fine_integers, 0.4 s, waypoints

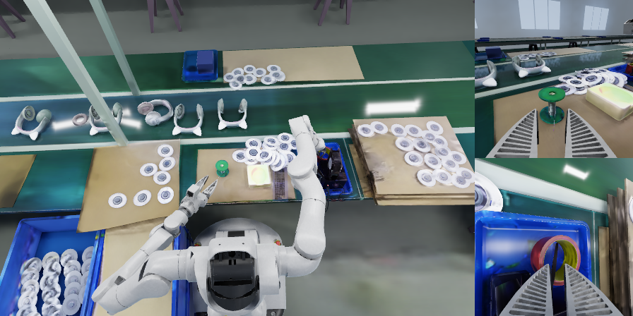R 662 -471 79, 19 -49 -85, 2 -87 50, 20. L 502 120 99, 83 -44 -34, -47 -88 0, 45. Camera -194 -31 1414, 53 1 -85, -2 -100 -3
66173,-47120,7852,26091,950,2365,1990,50193,12043,9940,22910,-5639,16148,4459

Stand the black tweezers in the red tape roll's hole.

64805,-44189,12498,26021,975,2290,2230,50199,12051,9932,22913,-5638,16141,4500
